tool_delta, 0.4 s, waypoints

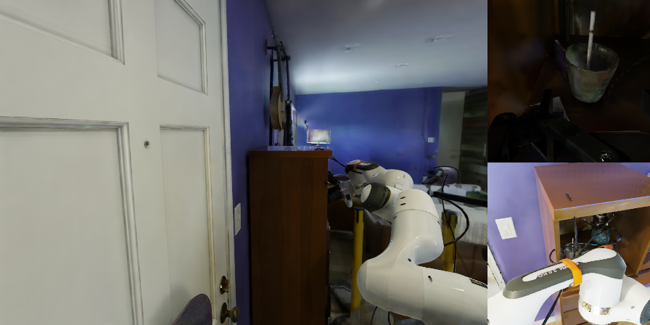R 346 395 1283, -93 37 10, 11 1 99, 87. Camera 100, 0 13 99, 100 3 0

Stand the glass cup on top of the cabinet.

R498509554502513499501
